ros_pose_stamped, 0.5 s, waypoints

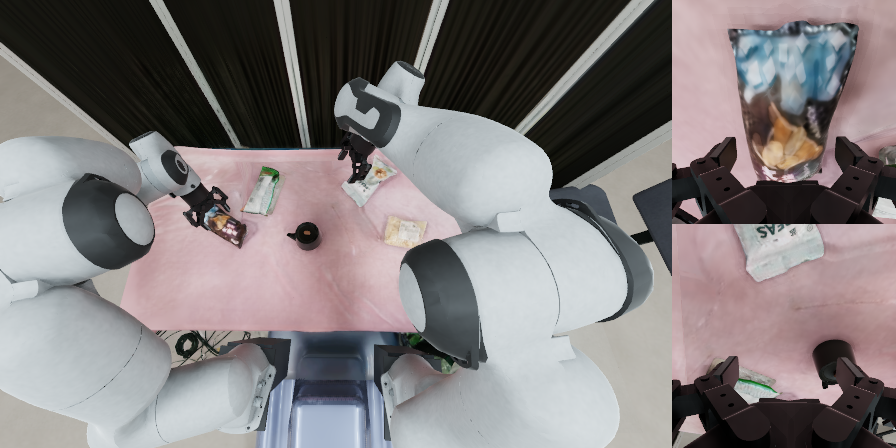R 595 -23 194, -16 39 -91, -93 -38 0, 85. L 464 422 48, -30 -26 -92, 87 -47 -15, 85. Camera 142 -28 851, 37 3 -93, 6 -100 -1
right_pose: {position: {x: 0.5948, y: -0.0235, z: 0.1936}, orientation: {x: -0.810, y: 0.545, z: 0.178, w: 0.122}}
right_gripper: {position: 0.0850}
left_pose: {position: {x: 0.4638, y: 0.4222, z: 0.0476}, orientation: {x: 0.834, y: 0.511, z: -0.203, w: 0.034}}
left_gripper: {position: 0.0849}

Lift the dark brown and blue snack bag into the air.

right_pose: {position: {x: 0.5951, y: -0.0235, z: 0.1935}, orientation: {x: -0.809, y: 0.547, z: 0.179, w: 0.119}}
left_pose: {position: {x: 0.4647, y: 0.4252, z: 0.0224}, orientation: {x: 0.837, y: 0.508, z: -0.200, w: 0.036}}
